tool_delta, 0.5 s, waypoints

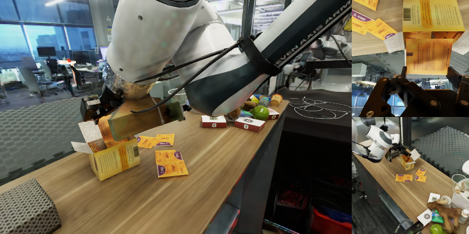R -167 168 419, -48 66 58, -78 -2 -62, 73. Camera 313, -1 38 92, 100 3 0

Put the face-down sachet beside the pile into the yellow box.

R492503515500497497460
